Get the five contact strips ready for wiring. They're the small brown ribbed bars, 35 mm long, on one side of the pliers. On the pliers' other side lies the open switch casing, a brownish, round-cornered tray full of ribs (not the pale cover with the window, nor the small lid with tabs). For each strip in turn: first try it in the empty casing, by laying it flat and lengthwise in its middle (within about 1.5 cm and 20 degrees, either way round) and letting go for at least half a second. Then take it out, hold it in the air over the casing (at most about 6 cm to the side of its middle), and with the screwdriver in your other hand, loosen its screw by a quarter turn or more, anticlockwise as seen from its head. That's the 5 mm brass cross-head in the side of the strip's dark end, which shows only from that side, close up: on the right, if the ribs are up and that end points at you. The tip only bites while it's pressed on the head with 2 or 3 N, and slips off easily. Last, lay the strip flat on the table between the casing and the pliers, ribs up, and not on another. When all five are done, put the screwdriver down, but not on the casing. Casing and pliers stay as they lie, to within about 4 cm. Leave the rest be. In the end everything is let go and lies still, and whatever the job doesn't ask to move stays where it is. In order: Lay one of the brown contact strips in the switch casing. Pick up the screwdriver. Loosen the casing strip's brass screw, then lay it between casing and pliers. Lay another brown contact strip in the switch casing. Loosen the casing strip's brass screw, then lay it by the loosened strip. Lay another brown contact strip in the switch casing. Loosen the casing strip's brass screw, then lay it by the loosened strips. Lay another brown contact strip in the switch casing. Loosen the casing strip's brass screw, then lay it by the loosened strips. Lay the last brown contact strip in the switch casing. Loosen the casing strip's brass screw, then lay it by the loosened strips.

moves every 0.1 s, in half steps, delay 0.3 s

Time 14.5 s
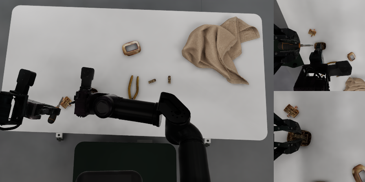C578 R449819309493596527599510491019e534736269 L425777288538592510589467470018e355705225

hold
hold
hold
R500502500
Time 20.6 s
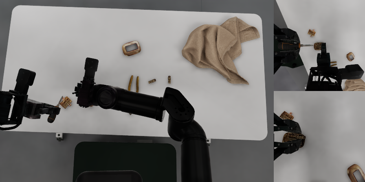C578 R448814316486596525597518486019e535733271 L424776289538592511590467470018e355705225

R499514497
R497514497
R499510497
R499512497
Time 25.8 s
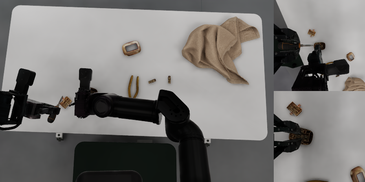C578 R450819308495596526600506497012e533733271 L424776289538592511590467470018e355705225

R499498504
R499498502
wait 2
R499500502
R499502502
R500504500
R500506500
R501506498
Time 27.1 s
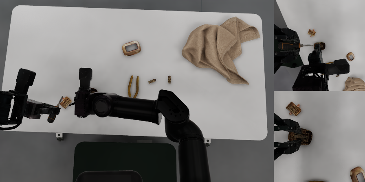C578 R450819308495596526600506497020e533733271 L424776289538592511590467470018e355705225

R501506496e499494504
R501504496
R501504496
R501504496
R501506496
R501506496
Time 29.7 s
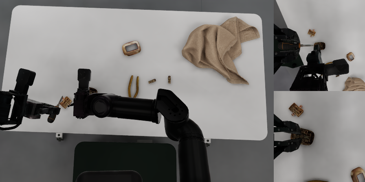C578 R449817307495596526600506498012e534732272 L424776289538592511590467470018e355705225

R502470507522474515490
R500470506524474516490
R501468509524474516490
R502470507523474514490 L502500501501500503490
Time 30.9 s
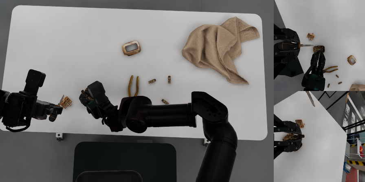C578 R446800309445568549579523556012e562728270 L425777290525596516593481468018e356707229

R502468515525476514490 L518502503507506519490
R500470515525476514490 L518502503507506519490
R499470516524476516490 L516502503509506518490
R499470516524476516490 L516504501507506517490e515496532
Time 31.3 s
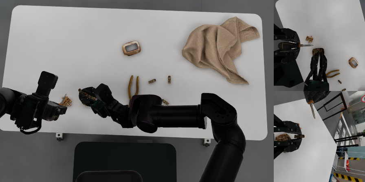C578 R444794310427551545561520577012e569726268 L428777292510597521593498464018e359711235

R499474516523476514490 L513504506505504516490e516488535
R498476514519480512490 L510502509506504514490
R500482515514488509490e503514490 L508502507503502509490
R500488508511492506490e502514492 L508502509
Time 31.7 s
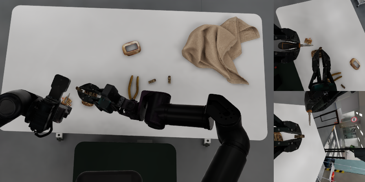C578 R442788311414535536543512590012e573726267 L430778293499597526592511462018e363713242

R499484510509494505490 L507502513
R499484510507494504490 L506502514e505478516
R497484510506494506490 L507502513e503470516
R498486508505498504490 L502500513
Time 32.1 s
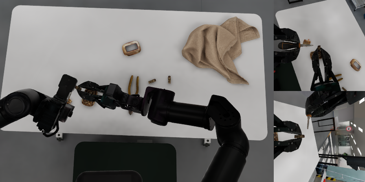C578 R442786312409527530533505594012e573728265 L432778295494596528591517461018e365712246

R498492506 L503502511
R497490503 L502502507
R499490504 Le501488504
R499490504 Le499488504
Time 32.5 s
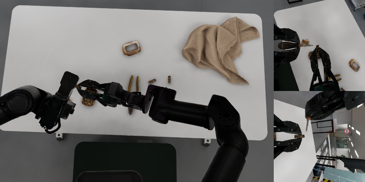C578 R442785313407524528530504595012e572729265 L433779297494596528590517461018e366709249

R499492504
R499496504
hold
hold
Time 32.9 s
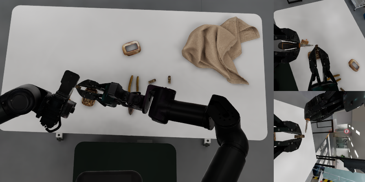C578 R442784313407524528530503595012e572729265 L433779298494596528590517461018e366708249

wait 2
L500502500
L499506502
L501506503
L503508503e502480507
L505506504e503474509
L502500507
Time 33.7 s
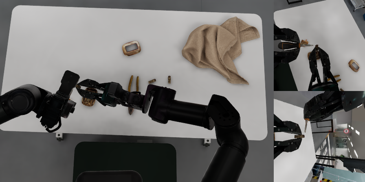C578 R442784314407524529530503595011e572729266 L433779298493596528590518461018e366707250

L505500506
L505502506
L503502503
L503500503e502478507
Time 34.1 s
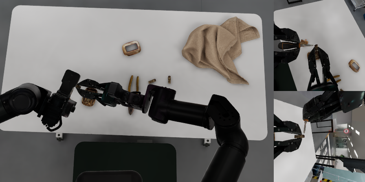C578 R442784314407524529530503595011e572729266 L433780299493596528590518461018e366705251

L503500503e502474507
L501498504
L503502503
L505502504
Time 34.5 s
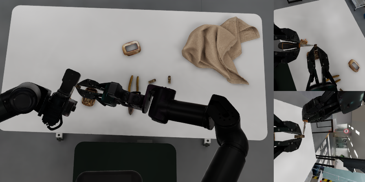C578 R442784314407524529530503595011e572729266 L433780299494596527591517461018e367703251

L506502506
L506502508e506482508
R499498496 L505500506e504478508
R497496495 L503498505
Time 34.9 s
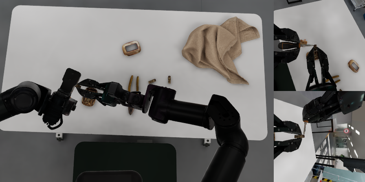C578 R442784314407524529530503595011e572729266 L434780300493596528590518461018e367701252

R497496495 L503498505
R497498495 L503500505
R497498495 L503500505
R497498495 L503500505
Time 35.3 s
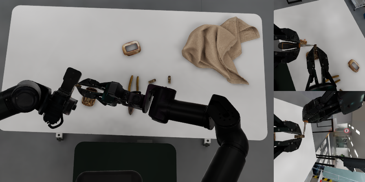C578 R442784314407524529531503595011e572729266 L434781300493596527590517461018e368699253

R497498495 L503500505
R497498495 L501498503
R497496495
R495496494
R495498494
R495498494
R495498494
R495498494
R495498496
R495498496
R495498494 L499498497
R495498494 L495496490
R497498497 L493494481499498491490
L495494477495498484490
R505504506 L493494481494498486490
R509508511 L493496483499500497490
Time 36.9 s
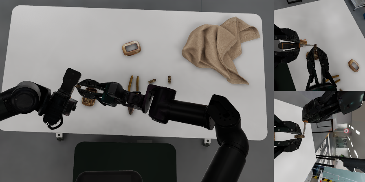C578 R442783313407524528530503595011e572728266 L434780299494596527591516461018e367699252

R509508511 L495496484503502505490
R508506509 L500498492503502511490
R505504506 L501502503504502514490e517486526
R503502503 L508504507501504509490e516482524
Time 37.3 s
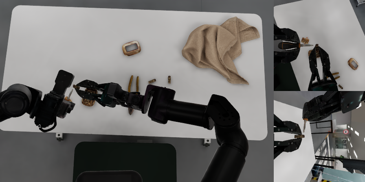C578 R441783313407523528529503596011e572729266 L432779296500597526592510462018e364698247

L502502507
L501502504
hold
L502502494
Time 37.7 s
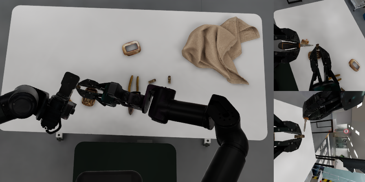C578 R442784313407524528530503595011e572729266 L433779297493596528590518461018e366697251

L501502496
L501502496
L501502496
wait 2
L500502500
L499502502
L500502506
L501502509
L501502509
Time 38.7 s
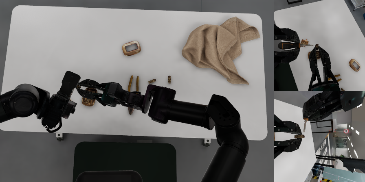C578 R442784313407524529530503595011e572729266 L433779298493596528590518461018e366696251

L500502506
L501502504e501484503
L501500504e503482503
L498498508
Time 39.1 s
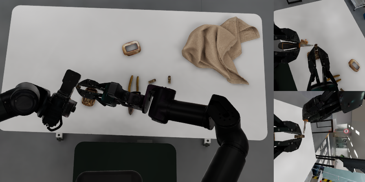C578 R442784313407524529530503595011e572729266 L433780299493596528590518461018e367696252

L500498506
L500498506
L502498507
L502500507
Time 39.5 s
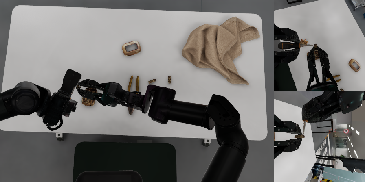C578 R442784313407524529530503595011e572729266 L434780299493596527590518460018e367694253

L501500509
L501500509e503486503
L501498509e503484503
R497498497 L500496508
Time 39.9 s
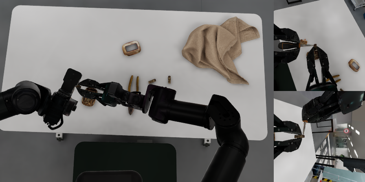C578 R442784314407524529530503595011e572729265 L434780300493596527590518460018e368694253

R497498497 L500498508
R497498497 L500498508
R497498497 L500498508
R497498497 L500498506
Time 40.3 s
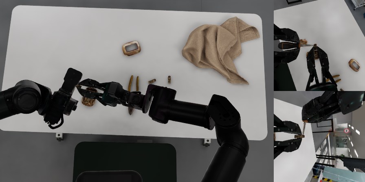C578 R442784314407524529531503595011e573728265 L434781300493596527590518460018e369693254

R497498497 L500498506
R497498495 L498498506
R497498495 L499498504
R497498495 L499498504
R497500495 L499498504
R497500495
R497500495
R497500495
R497500495
R497500495
R497500495
R497500495
R497500495 L497498497
R497500495 L495496490
R497500495 L491494482499498491490
L490494478495496484490
R503504503 L490494478494496486490
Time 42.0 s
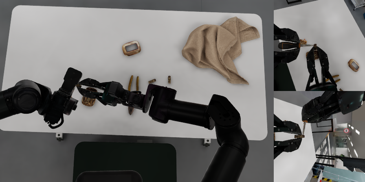C578 R442783314407524529530503595011e572728266 L434780300493596527590518460018e368693253

R508506509 L494494479497500497490
R508506509 L496496480501504504490
R506504508 L501500490503504511490
R505502506 L503504497504504514490
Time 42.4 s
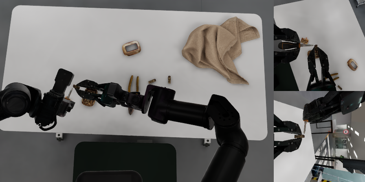C578 R441783313407523528529503596011e572729266 L432779298500597526592510463018e364693248

R503502503 L509506499500504508490
L506506500
L503504499
L500504494
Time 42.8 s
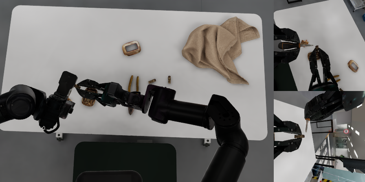C578 R441783313407524528530503595011e572729266 L432778298494596529591518461018e365693250

L500504492
L500504492
L501504490
L501504490
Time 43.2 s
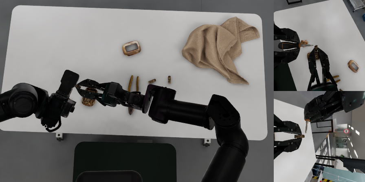C578 R442784313407524528530503595011e572729266 L433779299493596529590518461018e367692251

L500504492
L501502496
hold
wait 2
L502502501
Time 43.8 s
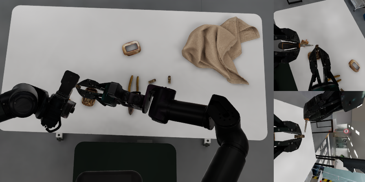C578 R442784314407524529530503595011e572729266 L433779298493596528590518461018e367693251

L501504503
L503504505
L502502507
L502500507
L501500509
L502500507
L503500505
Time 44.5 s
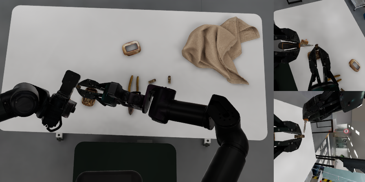C578 R442784314407524529530503595011e572729266 L433780298493596527590518460018e367693252

L503500505
L502500507e503486503
L500500506e503486503
L498498508
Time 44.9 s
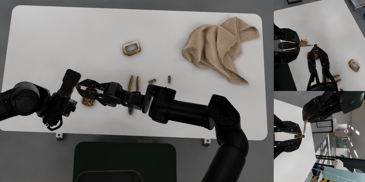C578 R442784314407524529530503595011e572729266 L434780299493596527590518461018e368692253

L500500508
L501500509
L501500509
L501500509
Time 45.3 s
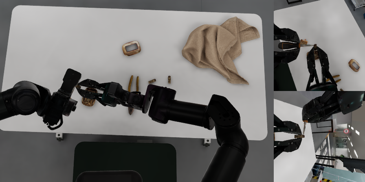C578 R442784314407524529530503595011e572729266 L434780300493596527590518460018e368691254

R497498497 L501498509
R497498497 L501498509
R497498497 L500498508
R497498497 L500498506
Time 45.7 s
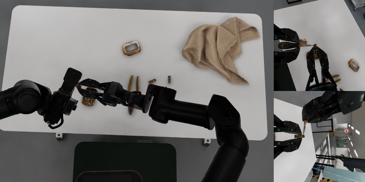C578 R442784314407524529531503595011e573729265 L434780300493596527590517460018e369691254

R497498495 L500498506
R497496497 L500498506
R497498497 L500498506
R497498497 L500498506
R497498495 L500498506
R497498495 L501498504
R497498495 L501498504
R497498495 L499498504
R497498495 L499498504
R497498495 L501498504
R497498495 L501498504
R497498495 L499498504
R497498495 L499498504501500496490
R497498495 L501498504500498494490
R495498494 L499498504495496488490
R495498494 L499498504493496481490
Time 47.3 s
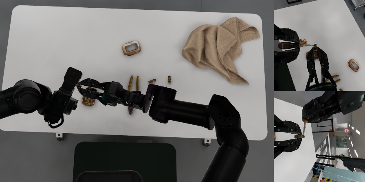C578 R442784314407524529531503595011e573728265 L434781301494596527590517460018e369691254

R495496494 L498498506491494474490
R495496494 L498496506491492470490
R495496494 L498496506489492467490
R495496494 L498496506487492467490
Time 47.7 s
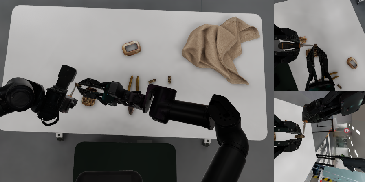C578 R442784315407524529531503595011e573728265 L435781300504597523592505461018e366692251

R495498494 L498496506487492467490
R495498494 L498496506487492467490
R495498494 L498496506487490467490
R495498494 L498496506487490467490
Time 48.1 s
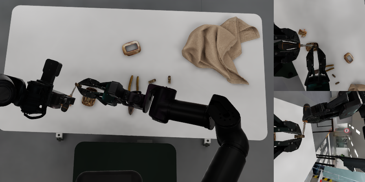C578 R442784315408524529531503595011e573728265 L435781300523596515592483465018e362694244

R495498494 L498498506487492469490
R495498494 L498498506487492469490
R495498494 L498498506489492474490
R495498494 L496498505492492479490
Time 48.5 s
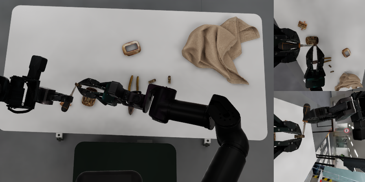C578 R442784315407524529531503595011e573728265 L436780300548587507585455473018e359696240

R495498494 L496498505495496488490
R495498494 L496500507498496493490
R497498495 L498500508
R497498495 L498500508
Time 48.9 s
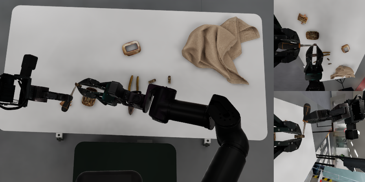C578 R442784315407524529531503595011e573728265 L436780300562578503577440480018e359698239

R497498497 L498498508
R497498497 L498498508
R497498495 L498498508
R497498495 L498498508
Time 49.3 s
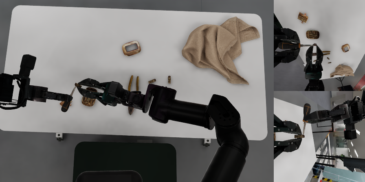C578 R442784314407524529531503595011e572728266 L436780300564577502575437481018e359698239

R497498497 L498498508
R497498497 L498498508
R497498495 L498498508
R497498495 L498498508
R497498497 L498498508
R497498497 L498498508
R497498495 L498498508
R497498495 L498498508501498498490
R497498497 L498498508500496494490
R497498497 L498498508496496486490
R497498495 L498498508493494481490
R497498495 L498498508491492476490
R497500495 L498500508488492471490
R499500496 L500500508487492469490
